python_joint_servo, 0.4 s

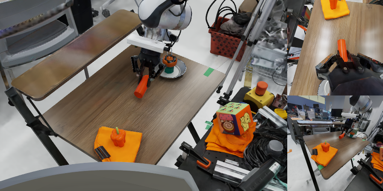R joints -24 45 18 -98 15 129 56, 626 -1 56, -11 44 -89, 97 24 0, 33. Camera 57 712 865, 45 -56 -69, -78 -63 0
arm.servo_j([-0.418, 0.789, 0.315, -1.703, 0.262, 2.252, 0.971])
arm.gripper.move(0.033)

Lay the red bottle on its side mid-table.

arm.servo_j([-0.465, 0.894, 0.365, -1.628, 0.318, 2.178, 0.907])
arm.gripper.move(0.000)
